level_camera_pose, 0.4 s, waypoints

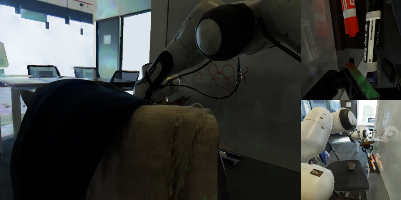R 81 309 919, 24 95 21, -71 32 -63, 51. Camera 439, 1 15 99, 100 -5 0
R520577480524595521429532437051

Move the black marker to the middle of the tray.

R520577479523595521430531436050
